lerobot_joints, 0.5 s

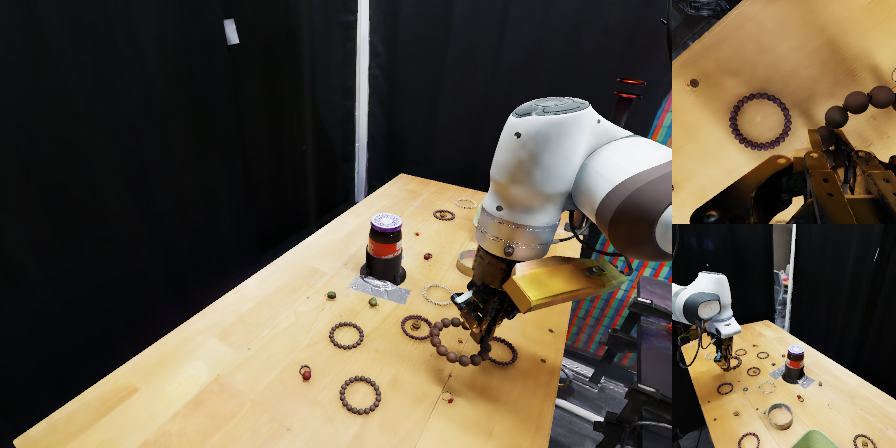R joints 13 13 13 -143 -7 157 66, 422 218 66, 2 1 -100, 57 82 2, 15. Camera 357 658 484, 55 -67 -50, -78 -63 -1
{"j1.pos": 13.5, "j2.pos": 12.6, "j3.pos": 12.8, "j4.pos": -142.8, "j5.pos": -6.6, "j6.pos": 157.4, "j7.pos": 65.7, "grip.pos": 17}

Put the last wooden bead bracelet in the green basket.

{"j1.pos": 6.5, "j2.pos": 9.2, "j3.pos": 11.3, "j4.pos": -146.1, "j5.pos": -3.7, "j6.pos": 156.3, "j7.pos": 54.7, "grip.pos": 0}
